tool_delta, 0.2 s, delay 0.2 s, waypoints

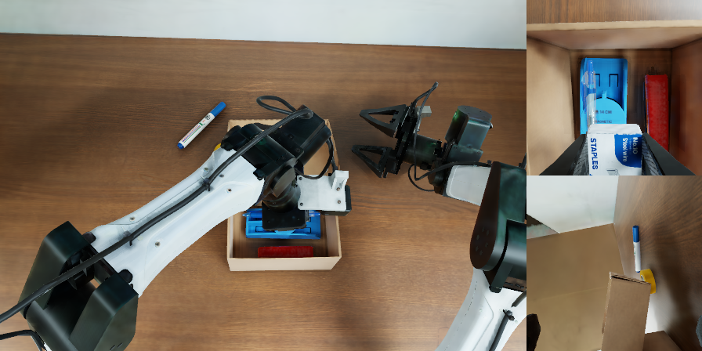R 204 721 410, -90 14 42, 5 98 -21, 98. L 68 689 236, 31 95 2, 1 2 -100, 30. Camera 811, 2 91 40, 100 -2 0

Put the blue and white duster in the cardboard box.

R501500500500500501501 L490502546502504498470
